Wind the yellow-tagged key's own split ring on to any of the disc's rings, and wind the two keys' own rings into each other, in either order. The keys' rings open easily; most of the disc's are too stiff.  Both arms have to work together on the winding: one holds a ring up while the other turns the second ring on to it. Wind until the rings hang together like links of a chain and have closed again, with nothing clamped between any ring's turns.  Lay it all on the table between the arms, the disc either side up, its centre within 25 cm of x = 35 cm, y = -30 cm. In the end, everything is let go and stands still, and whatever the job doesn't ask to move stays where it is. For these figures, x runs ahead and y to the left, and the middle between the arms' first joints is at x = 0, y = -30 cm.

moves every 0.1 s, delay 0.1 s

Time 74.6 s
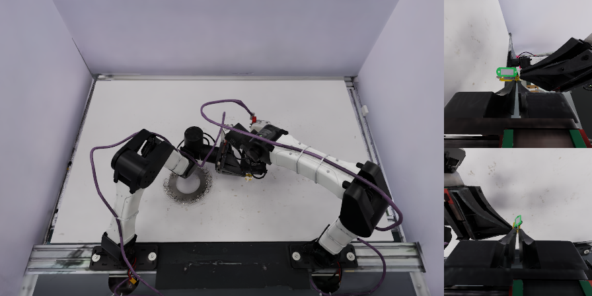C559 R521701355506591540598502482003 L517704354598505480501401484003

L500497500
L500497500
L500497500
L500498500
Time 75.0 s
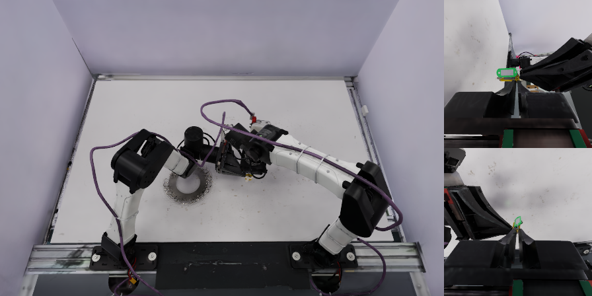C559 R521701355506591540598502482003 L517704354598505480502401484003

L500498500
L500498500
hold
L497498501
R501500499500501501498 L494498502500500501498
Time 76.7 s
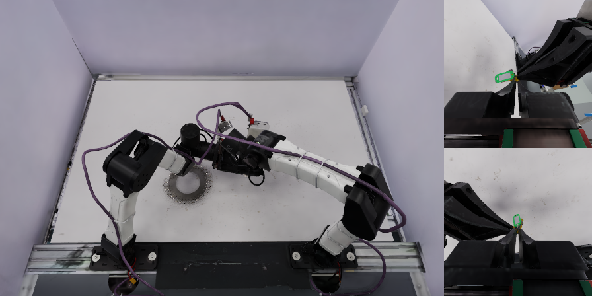C559 R519700356507587549598503482003 L515702354598503480490420441003

R510503497507502494498 L493509501528500493498
R511503498507502494498 L494509501528499493498
R511502498505502495498 L494509501521499495498
R511502498504501495498 L494508501514499497498
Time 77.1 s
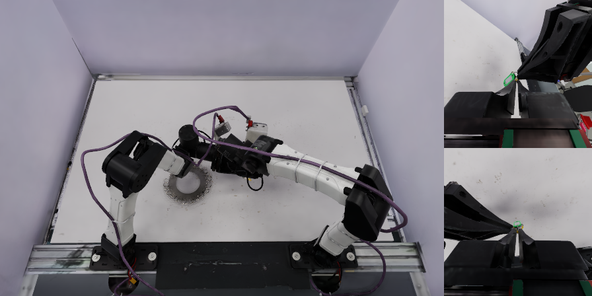C559 R519700355508584554598502481003 L515703354598501479484436425003

R512502498502501496498 L495507500500499500498
R512503497501501496498 L495507499488499503498
R512503496500501496498 L496507498479499505498
R511503497499501496498 L496507498473499506498
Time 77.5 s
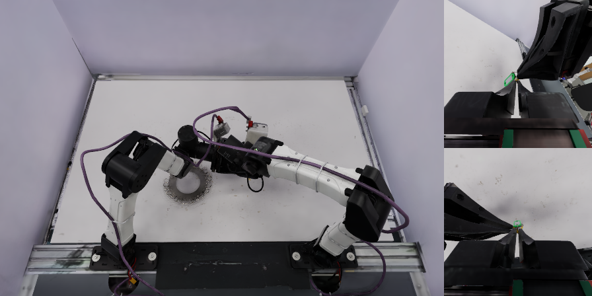C559 R519700356508583555598503481003 L515702355598500479484439422003

R511504498498501495498 L497508499471499507498
R510505498497501495498 L497508499469500507498
R509506499497501495498 L497509499468501508498
R508506500496501496498 L498510499467502508498
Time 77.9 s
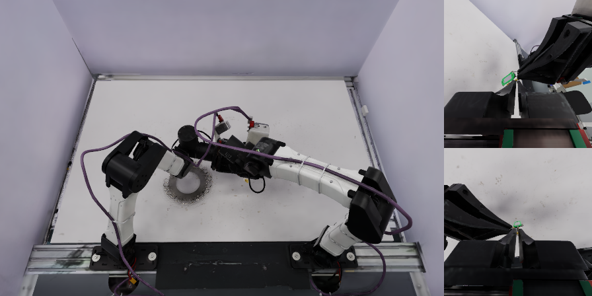C559 R520699355508583555598503481003 L515701354598501481489423437003

R505505501497501498498 L498510499467502508498
R498501504498500501498 L498515498465501509498
R495497504 L499519497472501508498
R493497503500499503498 L501521498479501506498
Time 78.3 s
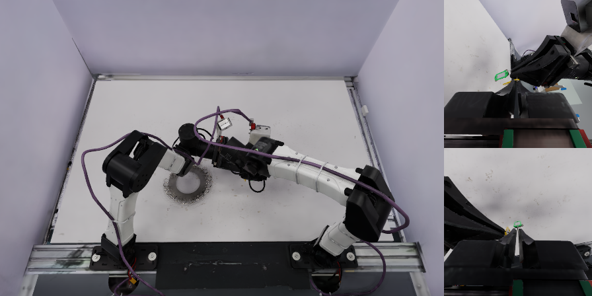C559 R523701354514584552598496480003 L515698354598501480493409460003

R492496502500499503498 L503521498486501505498
R492496502500499504498 L504520500490501504498
R492496502500499504498 L503520500492500504498
R493496502500499504498 L502521500492500504498
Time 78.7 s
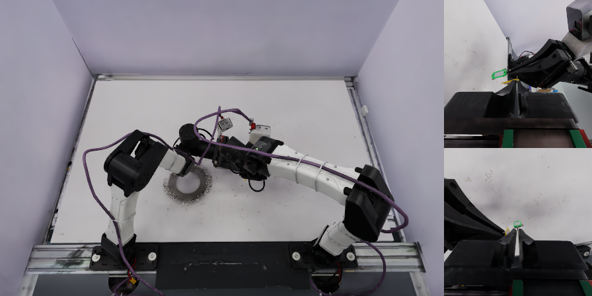C559 R523701354514585551598496480003 L516698354598500480493407465003

R494496502500500503498 L501523499492500504498
R496498501 L500523500492500504498
R497498501 L500523500492500504498
R497499500 L500523500492500504498
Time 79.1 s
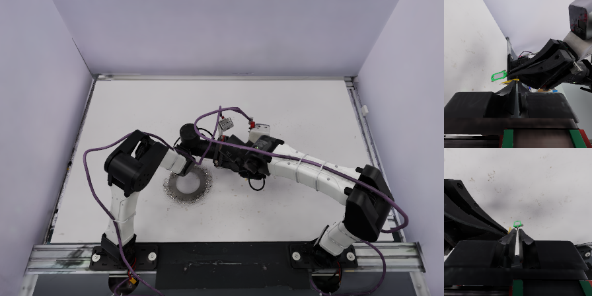C559 R522701354512585551598498481003 L516698354598500480493406465003

R498500500 L500521500493500504498
L500514499495500502498
L500505499
R502502500
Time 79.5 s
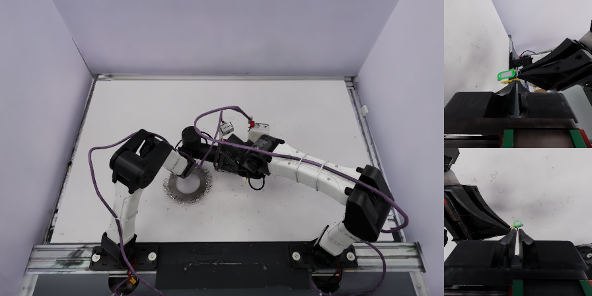C559 R521700355510585552598500481003 L516703354598502480496404471003

R502502499
R502502499
R502502499
R502501500
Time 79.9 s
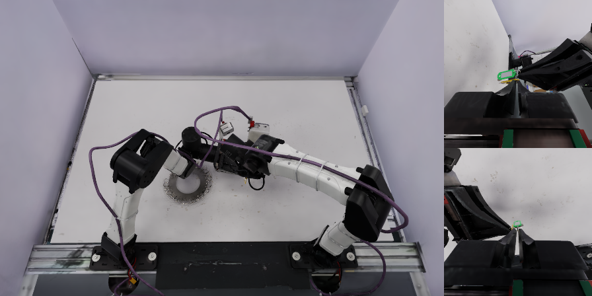C559 R521700355510585552598500481003 L516703354598502480496404472003

R502501500
R502501499
R502501499
R502501499
R502501499
R502501499
R502501499
R502501500
R502501500
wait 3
L500501499498500501498
R501500499500500498498 L500502498
L501502497497501501498
L501502497497501500498
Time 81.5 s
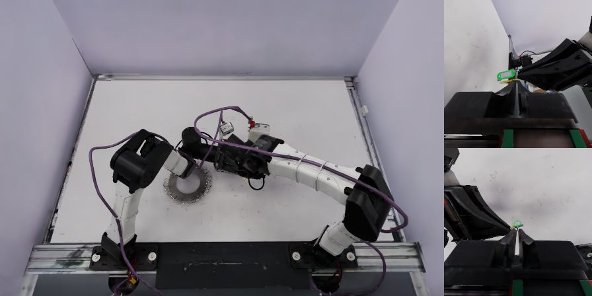C559 R521700355511585551598499480003 L516703354598502480496404472003

R500498502 L502501498
R499497502 L502501499
R499497502 L502500499
R499497502
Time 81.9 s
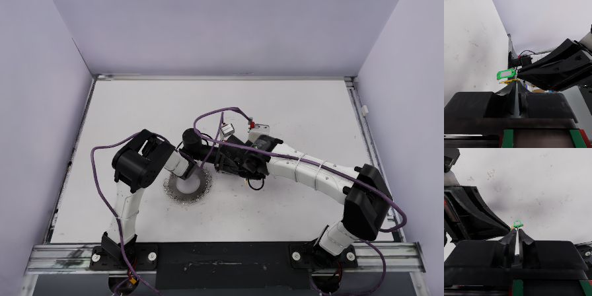C559 R522701354512586550598497480003 L517703353598502479496404474003

R498497502
R498497502
R498497502
R498498502
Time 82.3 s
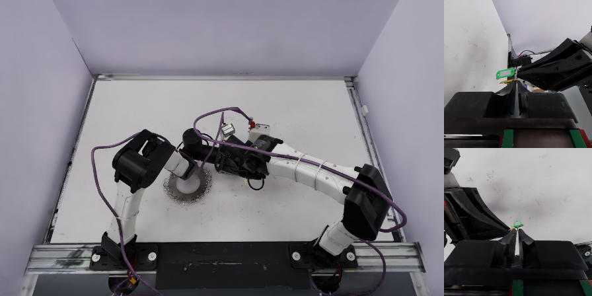C559 R522701355513585551598497480003 L517703353598501479496403474003

R497498501
R498498501
R498499501
hold
hold
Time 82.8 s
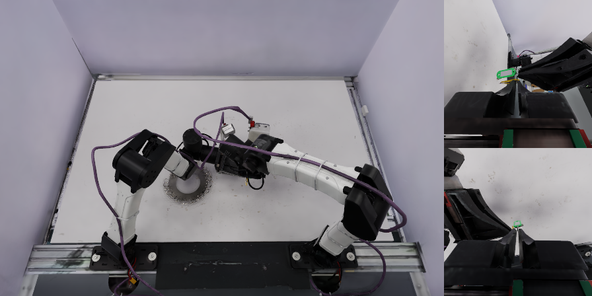C559 R521700355513585551598498480003 L517703353598502479496403475003

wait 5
L501499501
L502499501
L502499501
L502499501
L502499501
L501499501
hold
hold
hold
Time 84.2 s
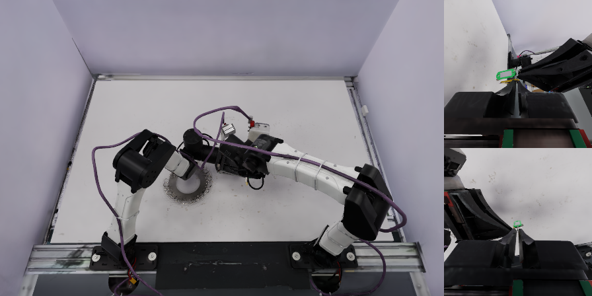C559 R521700355512585552598498480003 L518703353598501479496404474003

L501500500
L502500500
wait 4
R500501499499500498498 L501500501
R500500499499500497498 L501500502502500500498
R500500499499500497498 L502500502
L502499501
